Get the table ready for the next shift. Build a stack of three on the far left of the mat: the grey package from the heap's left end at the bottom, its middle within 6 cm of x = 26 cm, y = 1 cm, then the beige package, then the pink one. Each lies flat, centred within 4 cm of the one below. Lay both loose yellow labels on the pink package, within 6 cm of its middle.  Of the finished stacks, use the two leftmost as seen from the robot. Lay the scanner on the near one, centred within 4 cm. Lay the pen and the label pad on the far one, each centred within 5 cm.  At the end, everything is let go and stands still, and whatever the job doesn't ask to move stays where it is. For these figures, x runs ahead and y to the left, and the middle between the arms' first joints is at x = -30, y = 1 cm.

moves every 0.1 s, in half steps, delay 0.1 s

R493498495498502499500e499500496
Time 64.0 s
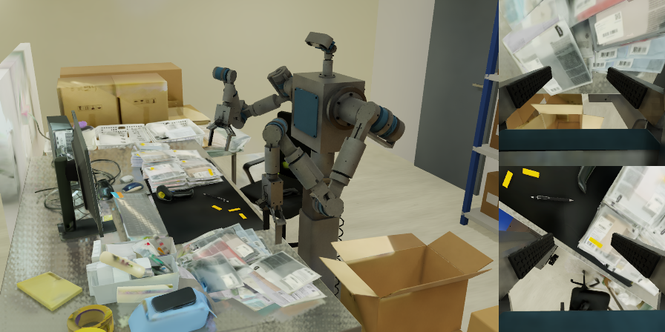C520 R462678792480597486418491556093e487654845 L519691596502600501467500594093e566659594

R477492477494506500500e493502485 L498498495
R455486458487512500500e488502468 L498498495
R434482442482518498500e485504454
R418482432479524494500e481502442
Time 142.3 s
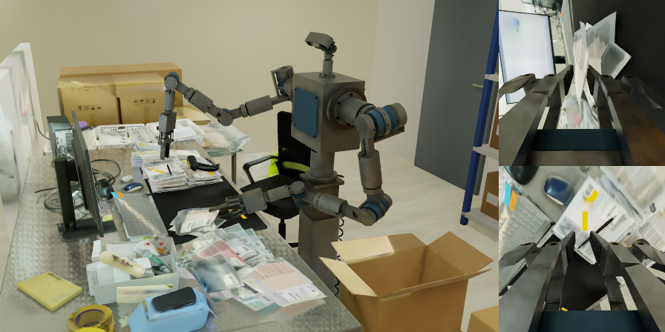C520 R400682781485599507541500591026e473637794 L461709684405532501532595500023e609687635

L527500501e553498541
L527502501
L528502499
L528500499e541494523
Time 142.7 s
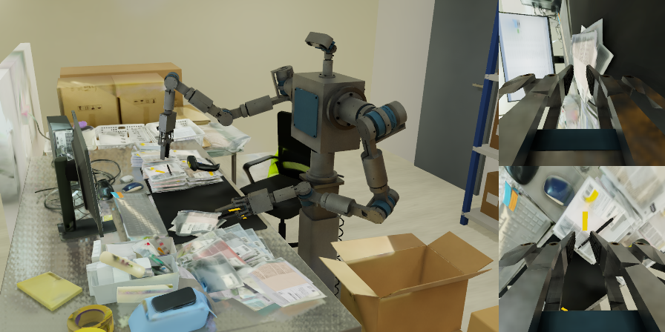C520 R400682781485599507541500591026e473637794 L468710684405532501532595500023e619687640

L521502501e538494531
L511486500
L503464499
L518454473501492504500
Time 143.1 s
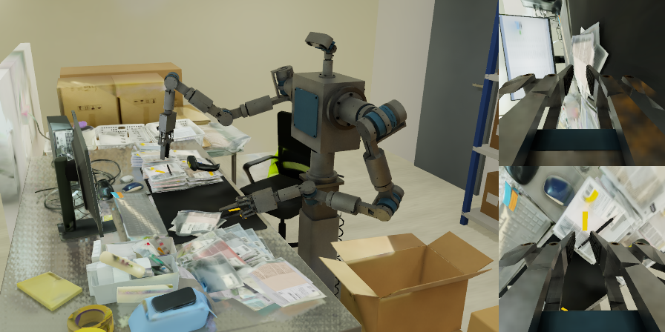C520 R400682781485599507541500591026e473637794 L472707683405532501532595499023e626686643

L536450443498486510500e559486513
L541450434497486514500e567484509
L543454433497486514500
L543452433498486512500
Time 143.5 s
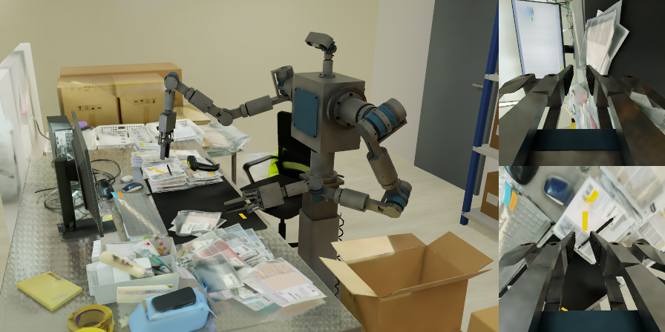C520 R400682781485599507541500591026e473637794 L478696672403524492524597502023e635683644

L543450435498486512500
L541452434497486514500
L541452434497486514500
L543450435495486513500e540482485
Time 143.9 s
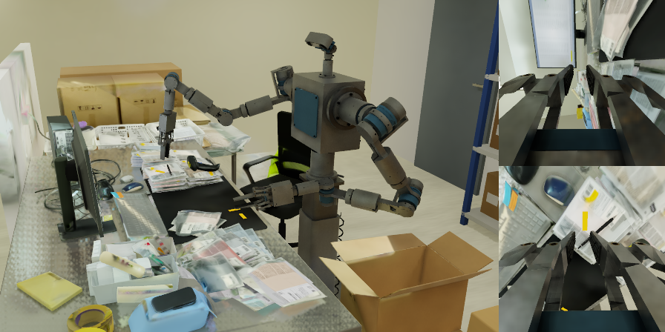C520 R400682781485599507541500591026e473637794 L487685657403514481513599503023e644680640

L543450433495486513500e538482482
L524474464498492506500
L505496493
hold
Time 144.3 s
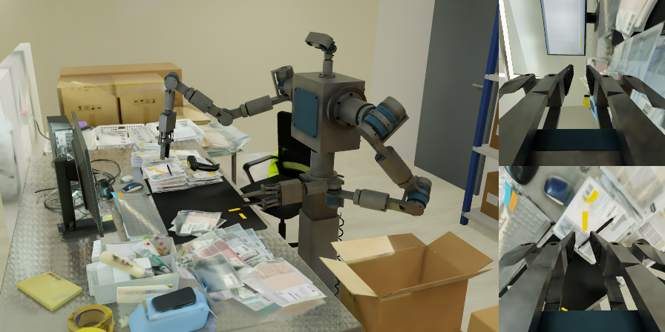C520 R400682781485599507541500591026e473637793 L494677646404507473506600502023e650678636

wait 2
R501504498504498501500e503504499
R503516491507496505500e512522496
R513530477511492510500e525544494
R525544460516484514500e541566493
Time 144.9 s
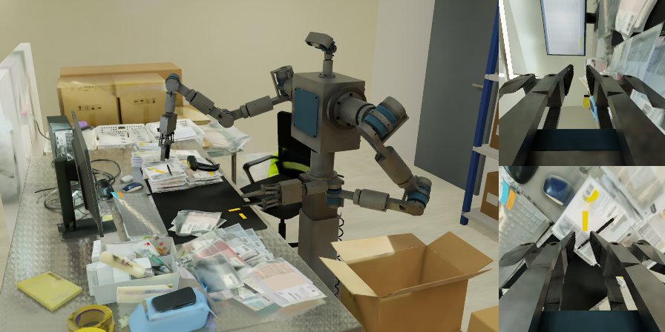C520 R401684779482598511539497592026e476641793 L494677646404507473507600502023e650678637

R543556439517476517500e555580494
R565566413517470519500e567588497
R593574389513462517500e579590499
R625576371507454515500e590588503
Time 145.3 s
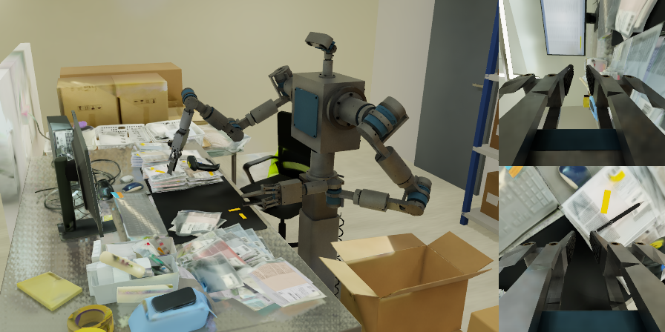C520 R412696764466592517522490597026e488657792 L494677646404507473507600502023e650678637

R658574362502450511500e598582506
R684568360497448508500e599572508
R703558369492448504500e596560511
R704544389488454498500e587548512
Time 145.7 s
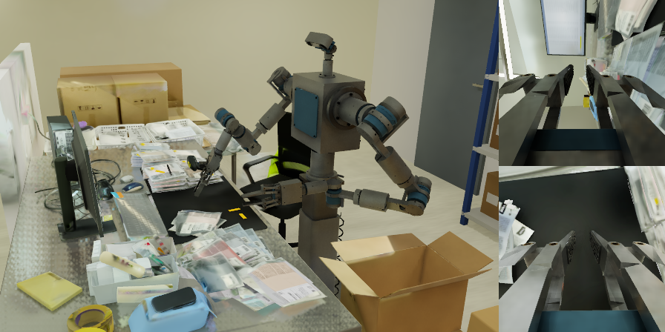C520 R447711735454589502485490598026e507674793 L494677646404507473507600502023e650678637

R682530413489462496500e573534509
R645518440491470495500e557524508
R588506468495482496500e532512505
R531502490498494499500e512504502
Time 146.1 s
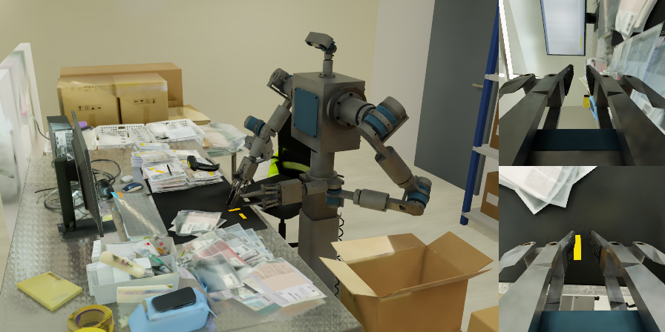C520 R481717718458589484460498592026e521681795 L494677646404507473507600502023e650678637

R504502499
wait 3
R500502500
R500504500
R500504500
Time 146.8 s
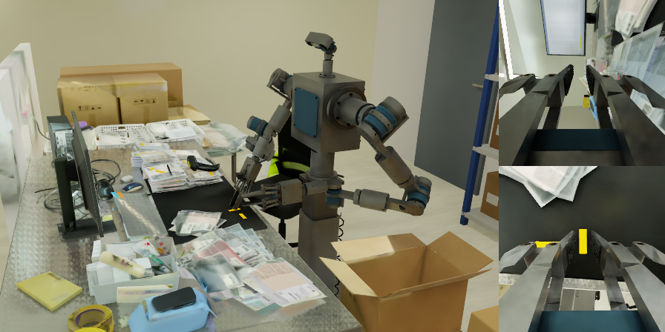C520 R483717717459589482459499591026e523681795 L494677646404507473507600502023e650678637

R500504500
R500506500498502499500
R499506502
R501506503
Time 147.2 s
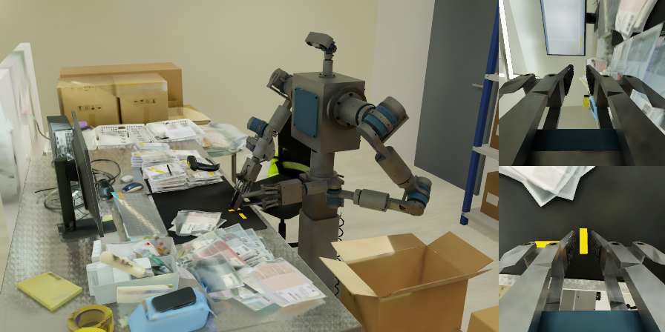C520 R483718717459589482459500591026e523681796 L494677646404507473507600502023e650678637

R500506500
hold
R500502500
R500504500
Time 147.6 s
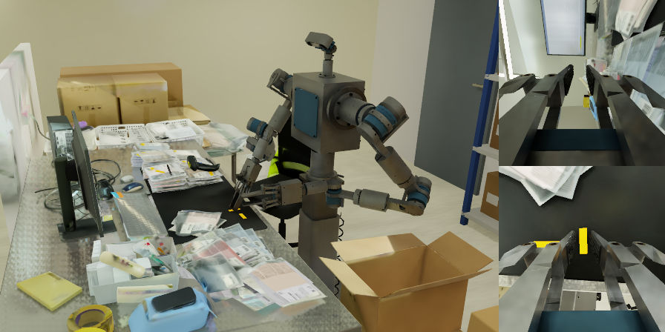C520 R483718717459589482459500591026e524682797 L494677646404507473507600502023e650678637

R500506500
R499504502
R499504502
R500506500
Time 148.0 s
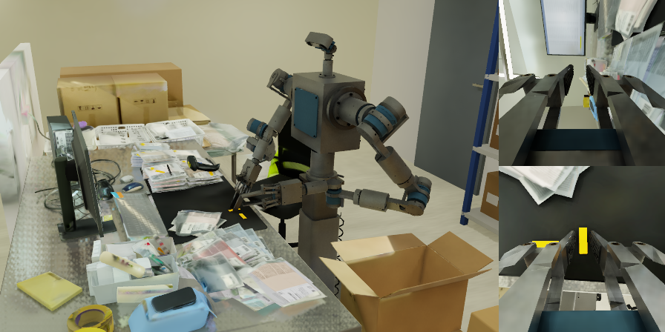C520 R483719717459589482459500591026e524682797 L494677646404507473507600502023e650678637

R500500500
R500500500
R499502502
R502498501
R501498503
R499498502
hold
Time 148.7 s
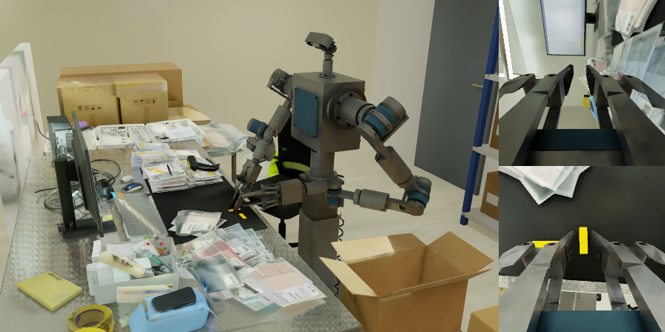C520 R483719717458589482459500591028e524682797 L494677646404507473507600502023e650678637

hold
R500500500500500500495
R502500501500500500495
R500500500500500500494
R501500498500500500494
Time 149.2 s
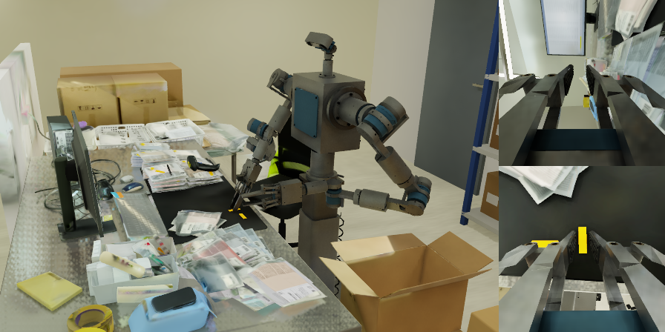C520 R483719717458589482459500591024e524682797 L494677646404507473507600502023e650678637

R500500500500500500494
R500500500500500500494
R500500500500500500494
R500500500500500500494
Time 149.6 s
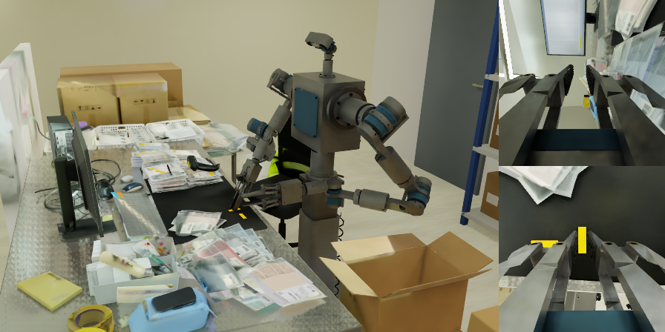C520 R483719717458589482460499591016e524682797 L494677646404507473507600502023e650678637

R500500500500500500495
R501500498500500500495
R503500499500500500495
R500500500500500500495
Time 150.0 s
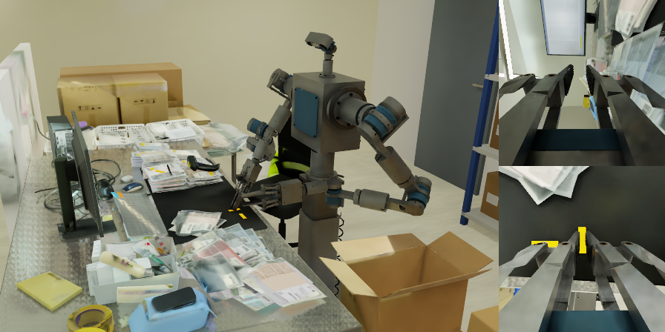C520 R483719717458589482460500591009e524682797 L494677646404507473507600502023e650678637

R500500500500500500495
R500500500500500500495
R500500500500500500495
R500488500500500500507
R500476500
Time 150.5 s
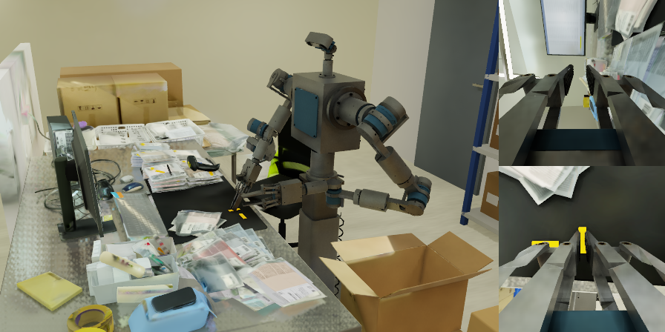C520 R484719717458589482460500592007e523681796 L494677646404507473507600502023e650678637

R471462479500498500500
R441450457500494500500
R432444452500494500500
R432444452498494499500
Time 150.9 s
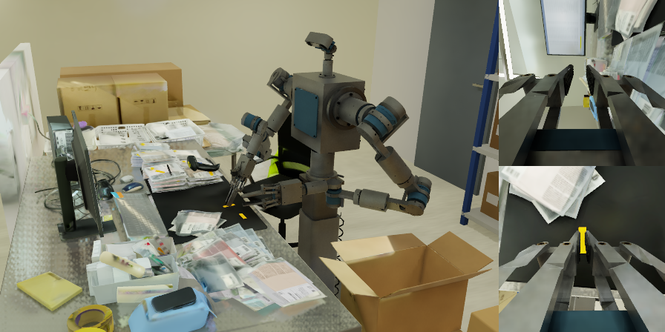C520 R476710712459589481457500590007e517677789 L494677646404507473507600502023e650678637

R433444450497494501500
R433444450500494500500
R461468471
R492490493
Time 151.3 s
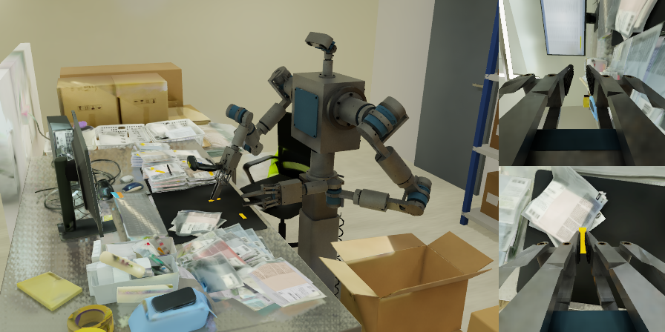C520 R463701703461590480454500589007e507669780 L494677646404507473507600502023e650678637

hold
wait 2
R493504495e500500500
R475512480e496494494
R456522463e490486488
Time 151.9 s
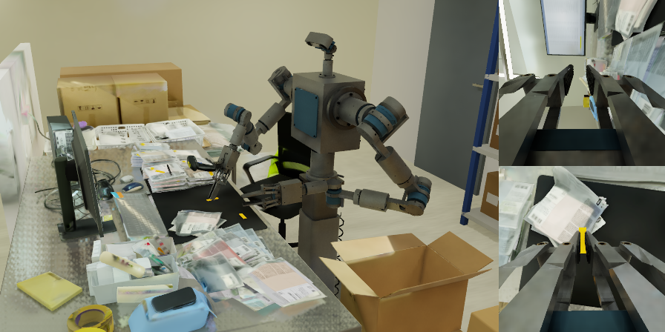C520 R460700701461590479453500588008e506667778 L494677646404507473507600502023e650678637

R443528452e487480483
R435534451e486478480
R433538455e485478482
R439536463e487480483
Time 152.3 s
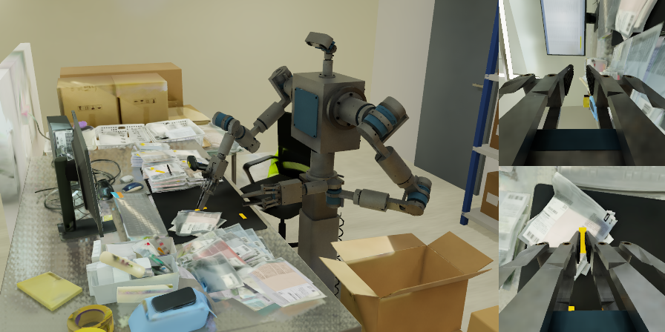C520 R448707691461590479453500588008e503663775 L494677646404507473507600502023e650678637

R453530472e490484486
R472518483e494490494
R491506495e498498499
hold
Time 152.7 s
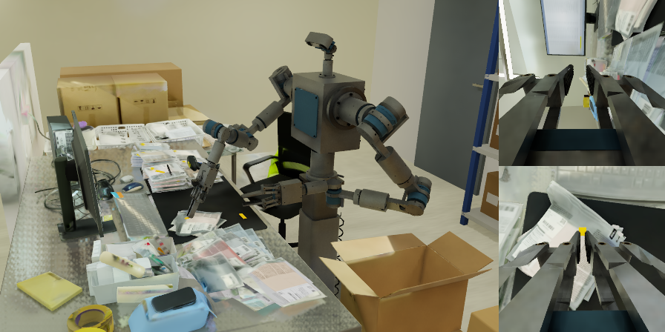C520 R439713686461590479453500588008e501660772 L494677646404507473507600502023e650678637

hold
hold
hold
R500500500499502502520
R500500500499502502521
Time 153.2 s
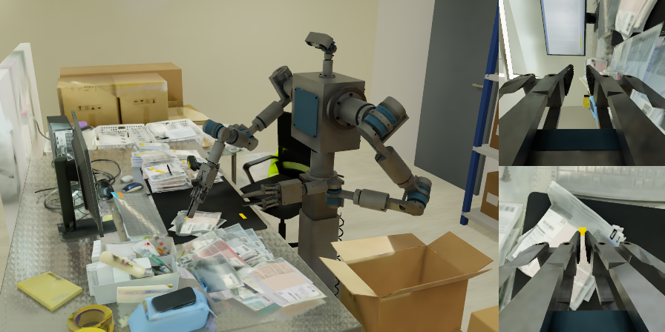C520 R439712686460589479453500589010e501660772 L494677646404507473507600502023e650678637

R500500500500500500514
hold
hold
hold
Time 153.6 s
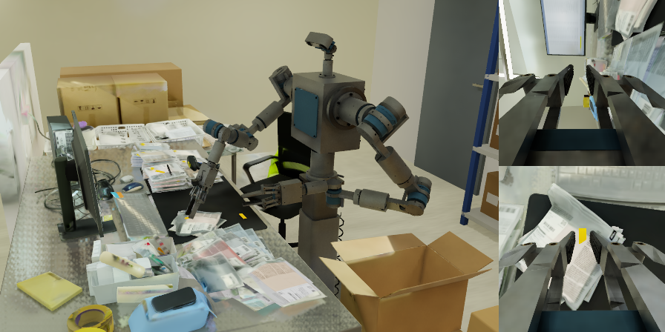C520 R439712686460589479453500589026e501660772 L494677646404507473507600502023e650678637

hold
R500488500
R500476500
R527466508497512490500
R554460515493526483500
R562458516492528480500
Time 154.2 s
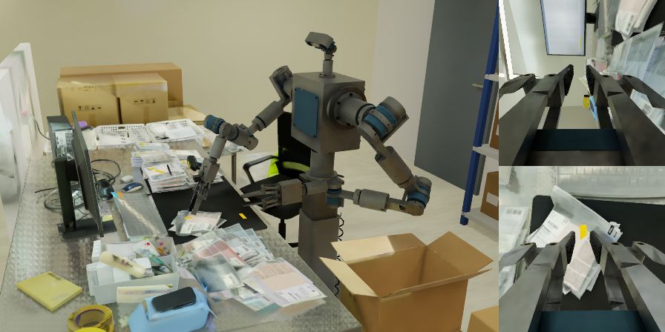C520 R444707687463591480460504592026e502658770 L494677646404507473507600502023e650678637

R564458517494528481500
R564458517494530481500
R564460517492528480500e501488485
R535478510496516488500e493492495
